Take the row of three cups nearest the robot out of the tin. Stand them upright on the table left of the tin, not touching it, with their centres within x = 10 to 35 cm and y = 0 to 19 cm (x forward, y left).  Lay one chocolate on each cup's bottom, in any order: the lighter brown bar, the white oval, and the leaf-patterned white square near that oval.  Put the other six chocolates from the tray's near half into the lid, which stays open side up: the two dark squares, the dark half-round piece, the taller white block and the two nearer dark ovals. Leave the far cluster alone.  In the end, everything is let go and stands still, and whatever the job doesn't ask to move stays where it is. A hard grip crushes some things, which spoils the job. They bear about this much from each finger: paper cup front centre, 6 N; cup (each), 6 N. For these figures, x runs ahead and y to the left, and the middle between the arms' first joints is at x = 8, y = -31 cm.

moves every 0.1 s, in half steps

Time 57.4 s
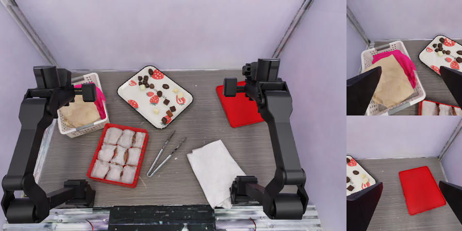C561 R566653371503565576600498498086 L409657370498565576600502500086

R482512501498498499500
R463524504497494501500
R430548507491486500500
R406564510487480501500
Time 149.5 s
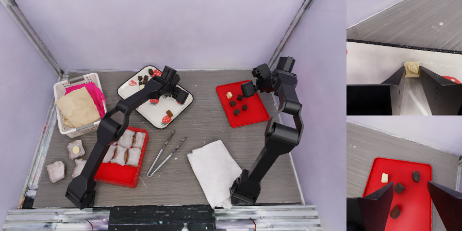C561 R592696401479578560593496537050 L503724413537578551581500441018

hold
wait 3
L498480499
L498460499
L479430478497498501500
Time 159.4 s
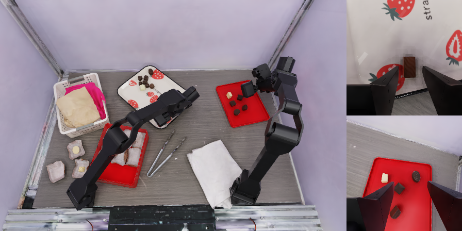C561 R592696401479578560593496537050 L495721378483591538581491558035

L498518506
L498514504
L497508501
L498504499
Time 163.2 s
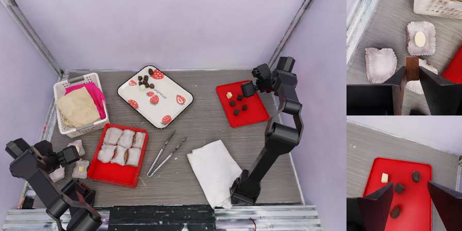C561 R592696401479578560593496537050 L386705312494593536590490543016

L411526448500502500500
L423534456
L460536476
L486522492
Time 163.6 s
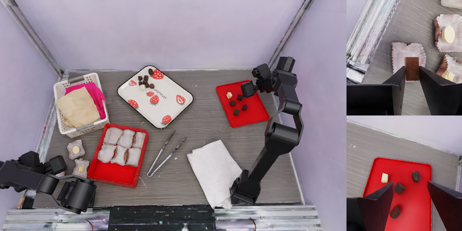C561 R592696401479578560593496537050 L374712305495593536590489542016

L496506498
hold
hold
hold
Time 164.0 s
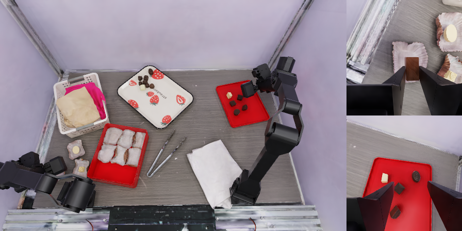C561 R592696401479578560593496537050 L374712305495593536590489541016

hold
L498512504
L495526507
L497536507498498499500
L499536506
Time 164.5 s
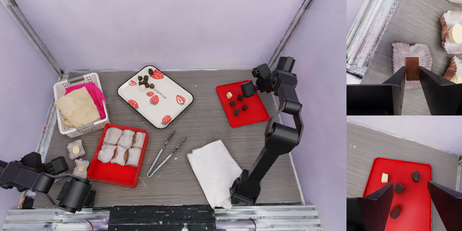C561 R592696401479578560593496537050 L373717306494593535590489542016

L500530504
L499524502
L499518502
L500516500
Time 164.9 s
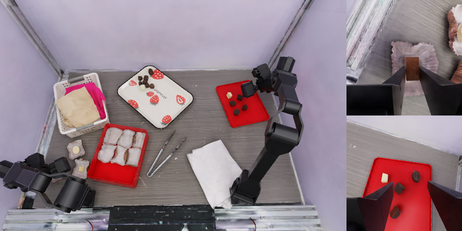C561 R592696401479578560593496537050 L373721307494593535590489542016

L500508500
hold
hold
hold
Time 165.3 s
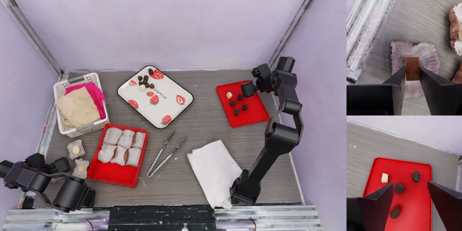C561 R592696401479578560593496537050 L373722307494593535590489542016

L501498498500498500514
L501496498500498500510
L500498500500500500505
L499498502500500500495
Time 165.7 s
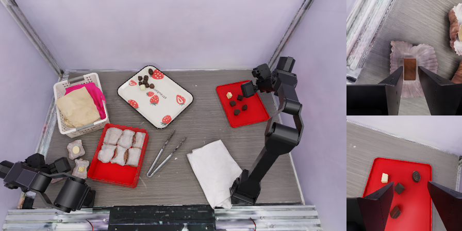C561 R592696401479578560593496537050 L373722307494593535590489543023

hold
hold
hold
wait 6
L500482500
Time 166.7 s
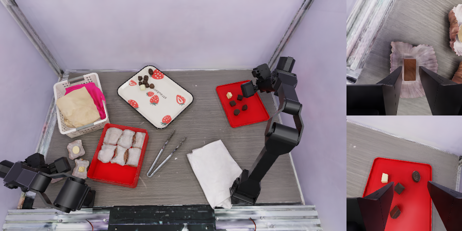C561 R592696401479578560593496537050 L373721307494593535590490543025

L501462498
L506422496
L509394493
L516382489
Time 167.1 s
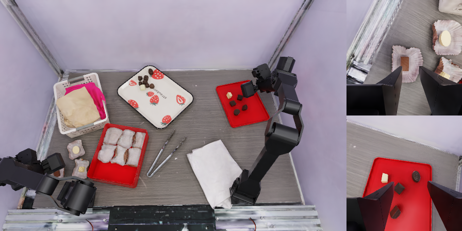C561 R592696401479578560593496537050 L374705306494594535589489544025

L522386485
L518416488
L514446493
L506476496
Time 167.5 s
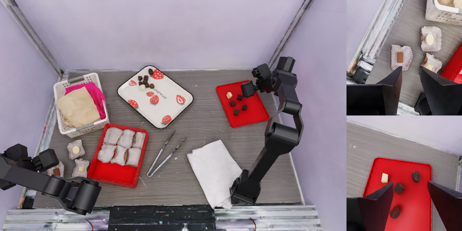C561 R592696401479578560593496537050 L377690304494594535589489544025

L501492498
hold
hold
hold
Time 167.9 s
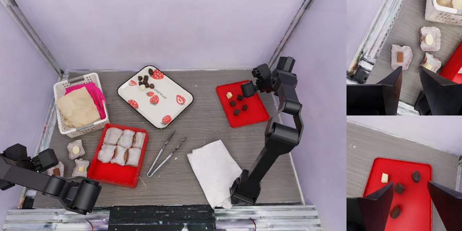C561 R592696401479578560593496537050 L377689304494594535589490544025

hold
hold
hold
hold
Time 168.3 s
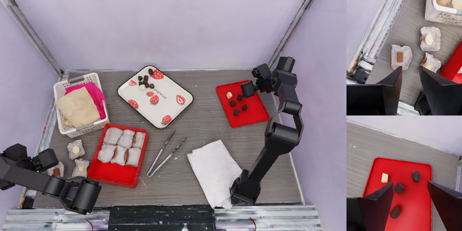C561 R592696401479578560593496537050 L377689304494594535589489543025

hold
hold
hold
hold
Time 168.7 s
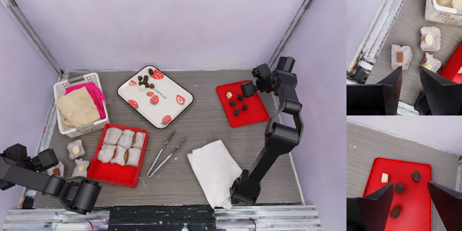C561 R592696401479578560593496537050 L377689304494594535589489543025

hold
hold
hold
hold
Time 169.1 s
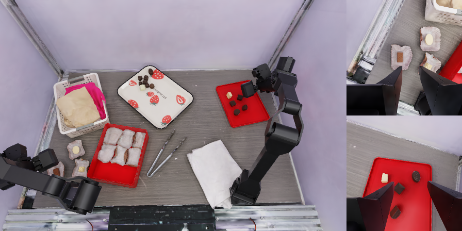C561 R592696401479578560593496537050 L377689304494594535589489543025

done
